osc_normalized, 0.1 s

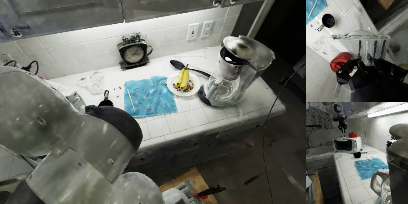R 565 286 289, 6 2 -100, -62 79 -2, 29. Camera 20 -25 817, 51 -24 -83, -46 -89 -2

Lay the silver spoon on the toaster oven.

[-0.003, 0.002, -0.001, 0.000, 0.000, 0.000, 0.31]
